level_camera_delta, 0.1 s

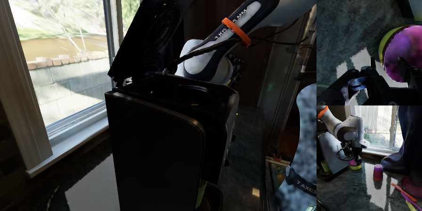R 43 354 546, -25 96 -15, -83 -29 -47, 40. Camera 446, 0 39 92, 100 0 0

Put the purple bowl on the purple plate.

R494502505501499500500
